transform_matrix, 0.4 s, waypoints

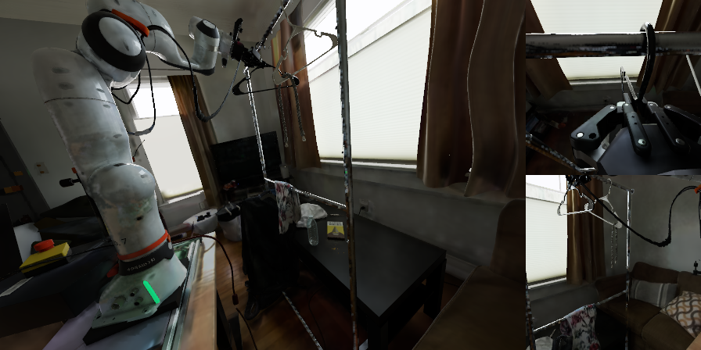R 596 366 1092, 90 7 -42, 7 -100 -1, 18. Camera 265 -470 711, 25 94 -23, 94 -29 -18
matrix: 0.421 0.070 0.904 0.596 0.024 -0.998 0.066 0.366 0.907 -0.006 -0.422 1.092; gripper: 0.018

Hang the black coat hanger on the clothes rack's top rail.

matrix: 0.420 0.072 0.905 0.595 0.026 -0.997 0.067 0.367 0.907 -0.005 -0.421 1.092; gripper: 0.040
